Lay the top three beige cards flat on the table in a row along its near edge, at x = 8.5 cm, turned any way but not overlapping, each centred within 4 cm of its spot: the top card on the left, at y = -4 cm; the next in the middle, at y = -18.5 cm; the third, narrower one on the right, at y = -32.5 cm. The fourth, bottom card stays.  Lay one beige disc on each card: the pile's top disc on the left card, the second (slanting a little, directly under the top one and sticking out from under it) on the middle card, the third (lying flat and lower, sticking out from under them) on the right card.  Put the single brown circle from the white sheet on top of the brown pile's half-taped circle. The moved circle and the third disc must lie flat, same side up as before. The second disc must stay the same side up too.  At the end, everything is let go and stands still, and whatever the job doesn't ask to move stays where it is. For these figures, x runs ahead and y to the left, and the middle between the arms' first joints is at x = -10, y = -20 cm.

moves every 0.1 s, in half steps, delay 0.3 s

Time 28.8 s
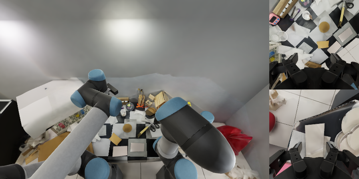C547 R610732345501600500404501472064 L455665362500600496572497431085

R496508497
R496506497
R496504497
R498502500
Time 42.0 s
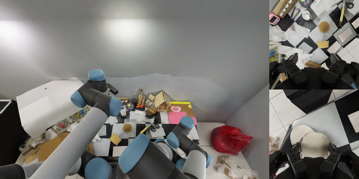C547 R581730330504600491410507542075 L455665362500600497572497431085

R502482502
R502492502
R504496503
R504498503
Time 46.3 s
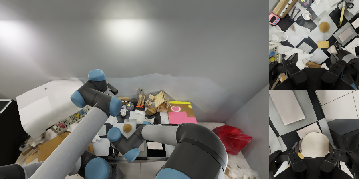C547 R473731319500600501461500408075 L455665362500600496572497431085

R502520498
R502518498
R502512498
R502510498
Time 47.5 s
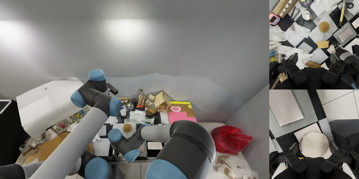C547 R473736319500600500461500408085 L455665362500600496572497431085

R498464502
R498462502
R498474502
R498486502
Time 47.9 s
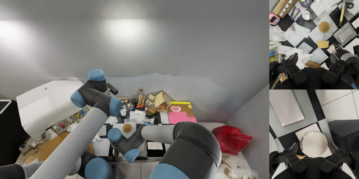C547 R473732319500600499461500408085 L455665362500600496572497431085

R498496502
R498496502
hold
hold
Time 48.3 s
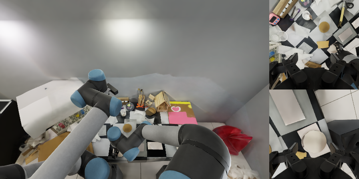C547 R473729319500600500461500408085 L455665362500600496572497431085

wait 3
R503498505
R517498519500506498500
R535496539500512498500
R556496560500518498500
R577494576498522498500
R598494586499528496500
R617494590497532495500
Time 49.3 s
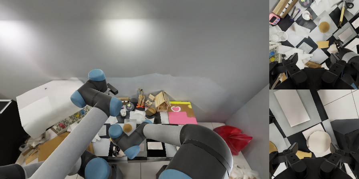C547 R478728325501600500456500410085 L455665362500600496572497431085

R634494587497536495500
R652494580497538495500
R662494568497540495500
R671496553495542495500
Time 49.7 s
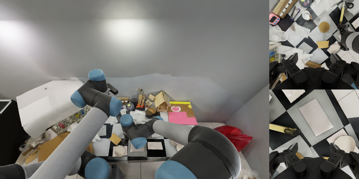C547 R497726341503600498439500420085 L455665362500600496572497431085

R674498537494544497500
R674500519494544497500
R667500501494544499500
R660500486492542498500
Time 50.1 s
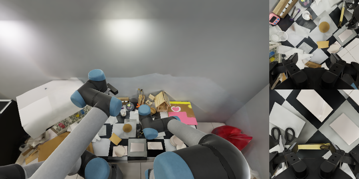C547 R527725353505600495421501439085 L455665362500600496572497431085

R648502471492542500500
R634504460494540501500
R617506453494538501500
R599506450494534501500
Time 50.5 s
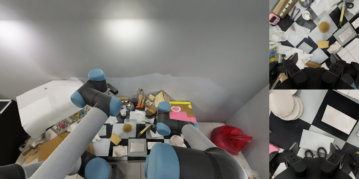C547 R556724352503599490407499463085 L455665362500600496572497431085

R583506451494530501500
R566506454496526501500
R550506461498522502500
R535504468498516502500
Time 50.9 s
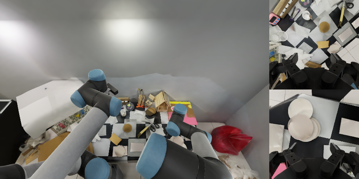C547 R576725344500599486401498485085 L455665362500600496572497431085

R520504479498510502500
R509504487
R501504494
R499504496
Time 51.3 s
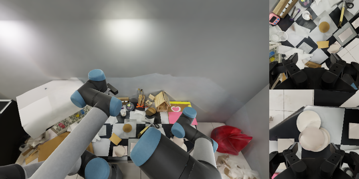C547 R583725338498599485400497496085 L455665362500600496572497431085

R496504497
R498502498
R499502496
hold
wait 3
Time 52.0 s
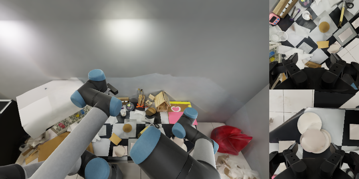C547 R583726338497599485400497497085 L455665362500600496572497431085

R505512497498488500500
R509522496498476500500
R507520495498478500500
R503518496500490500500
R499520496
R499520496
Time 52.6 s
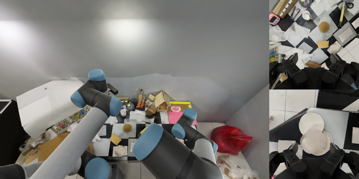C547 R585728337499599484401497486085 L455665362500600496572497431085

R498516498
R500514498
R500514498
R500510498
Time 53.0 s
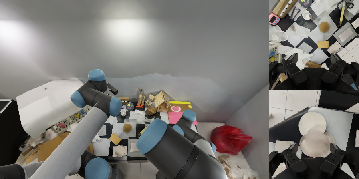C547 R584731337500599484401497486085 L455665362500600496572497431085

R500506498
R500504498
hold
hold
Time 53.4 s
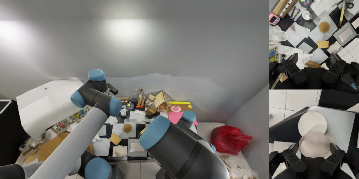C547 R585733336499599484401497486085 L455665362500600496572497431085

hold
hold
R500498500500500500478
R500498500500500500478
R500498500500500500481
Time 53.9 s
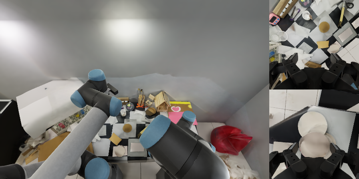C547 R585733336499599484401497486085 L455665362500600496572497431085

R500498500500500500488
R500494500500500500488
R500492502500500500488
R502482502
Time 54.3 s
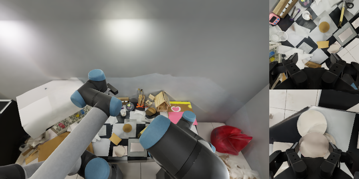C547 R584733336499599484401497486075 L455665362500600496572497431085

R502472502
R502464502
R502464502
R502472502
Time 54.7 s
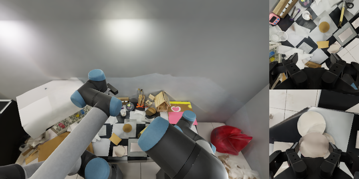C547 R584731336499599484401497486075 L455665362500600496572497431085

R502484502
R500494502
hold
hold
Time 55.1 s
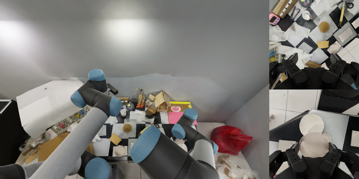C547 R584726336499599484401497486075 L455665362500600496572497431085

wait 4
R497500504
R484502509500494500490
R466504518502488498490
R444504528504480499490
R425506532506476499490
R406508533506472499490
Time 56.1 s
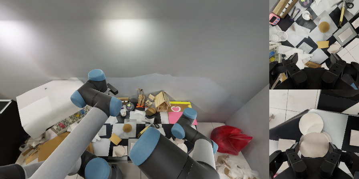C547 R582726338500599484402497483075 L455665362500600496572497431085

R389508528506468499490
R374508521508464500490
R364510510508462502490
R356510497507460503490
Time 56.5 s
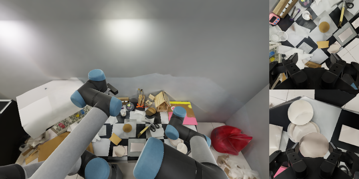C547 R566727343503599488406499467075 L455665362500600496572497431085

R351510480507460503490
R354508466507460505490
R360510455507462505490
R372510443505464505490
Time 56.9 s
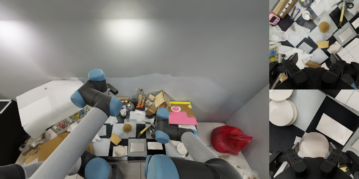C547 R541728344504600494417500444075 L455665362500600496572497431085

R388508438503468505490
R404508437503472505490
R423506445501478504490
R444506455501484504490
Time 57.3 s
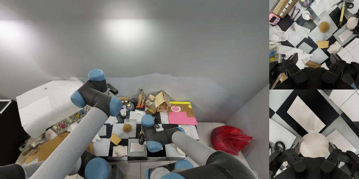C547 R517730334502600499432501427075 L455665362500600496572497431085

R467504469500490502490
R487502485
R497502495
hold
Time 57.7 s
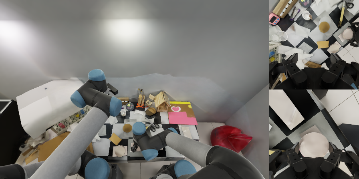C547 R506730326499600500441500419075 L455665362500600496572497431085

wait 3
R500508500
R500516500
R502522500
R502522498
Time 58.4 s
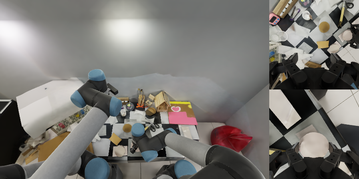C547 R505731325499600500441500419075 L455665362500600496572497431085

R502520498
R500516498
R500512498
R501510496
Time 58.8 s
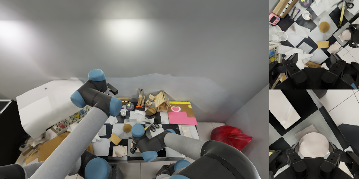C547 R505734326499600500441500419075 L455665362500600496572497431085

R503506496500500500514
R503502496500500500510
R503500496500500500510
R501500496
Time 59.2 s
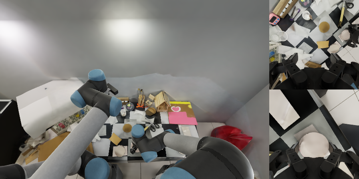C547 R505736326499600500441500419075 L455665362500600496572497431085

R501496496
R500492498
R502480500
R500472502
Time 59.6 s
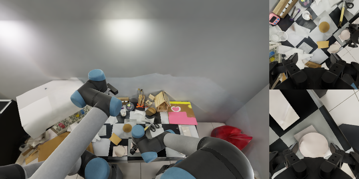C547 R505736325499600500441500419085 L455665362500600496572497431085

R500464502
R500464502
R500474502
R500488502
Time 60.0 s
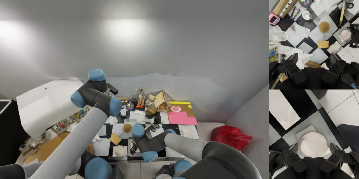C547 R505732325499600500441500419085 L455665362500600496572497431085

hold
hold
hold
R503498505
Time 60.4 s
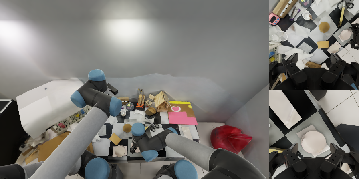C547 R505729325499600500441500419085 L455665362500600496572497431085

R516498513500502500500
R536496527498508498500
R558496540498512498500
R576496547498516498500
R594496551498518498500
R609498547497520495500
R622498542497522495500
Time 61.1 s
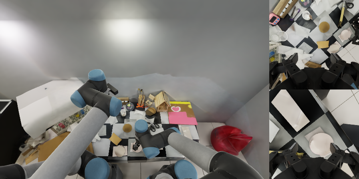C547 R514728331500600500436500423085 L455665362500600496572497431085

R632498532495524495500
R637498518494526497500
R640500504493526497500
R636502491494526499500
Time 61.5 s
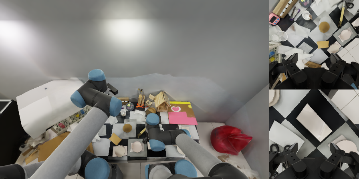C547 R535727340503600498426500432085 L455665362500600496572497431085

R632502481492528498500
R622502468494528501500
R612502458492526500500
R597504451493524503500
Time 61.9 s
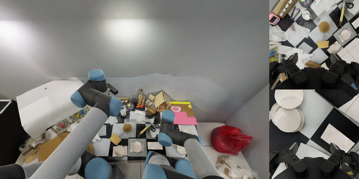C547 R560727340503600493416499446085 L455665362500600496572497431085

R583504449493522503500
R569504450495520503500
R556504454495516503500
R542504459497514504500
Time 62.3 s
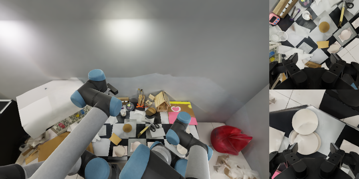C547 R579728332501599488408496460085 L455665362500600496572497431085

R528504469497510504500
R516502481498506502500
R506502491
R501502496
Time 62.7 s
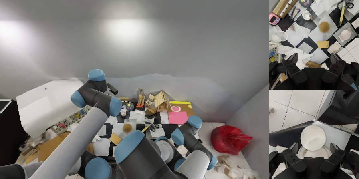C547 R588728325498599487405494469085 L455665362500600496572497431085

hold
hold
hold
hold
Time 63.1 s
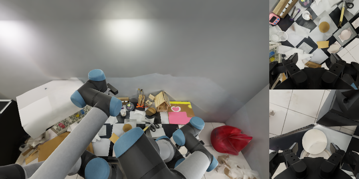C547 R588728324497599486405493470085 L455665362500600496572497431085

R498512498
R499522496
R497530493
R499528496498500500500
R498522498
R498516498
R498514498
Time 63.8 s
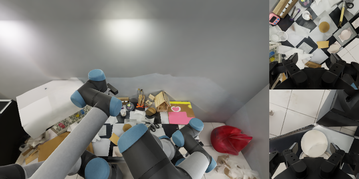C547 R588732323497599486405493470085 L455665362500600496572497431085

R498512498
R500510498
R500506498
R500504498
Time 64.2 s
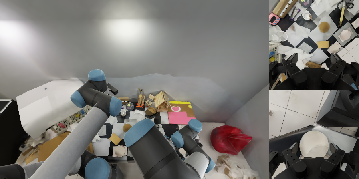C547 R588735323497599485405493470085 L455665362500600496572497431085

hold
hold
hold
hold
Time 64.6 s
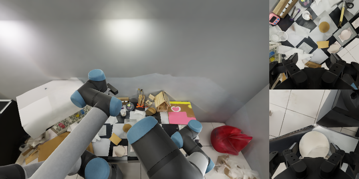C547 R588736322497599485405493470085 L455665362500600496572497431085

R500500500500500498479
R500498500500500498479
R500498500500500500481
R498494500500500500489
R500494502500500500489
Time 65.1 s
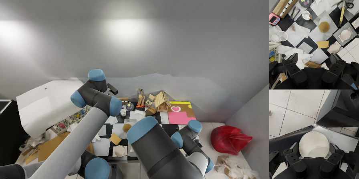C547 R588736322498599485405494470075 L455665362500600496572497431085

R500490502500500500489
R502482502
R502472502
R504464503
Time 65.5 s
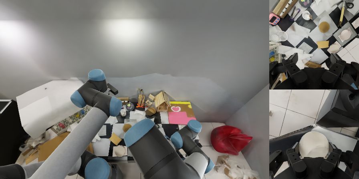C547 R588735322498599485405493470075 L455665362500600496572497431085

R502464502
R502472502
R502484502
R504494503
